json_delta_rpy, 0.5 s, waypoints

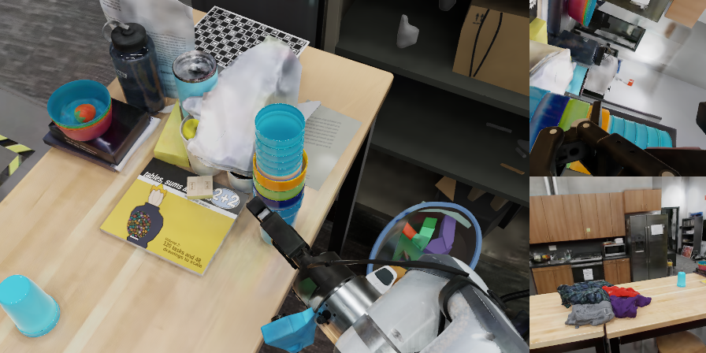R 521 308 253, 52 85 0, -28 17 95, 88. Camera 145 159 910, 54 20 -82, 35 -94 0

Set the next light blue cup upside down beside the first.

{"arm": {"position": {"x": 75.3, "y": -48.2, "z": 61.4}, "rotation": {"roll": -5.0, "pitch": -40.0, "yaw": 2.6}}}
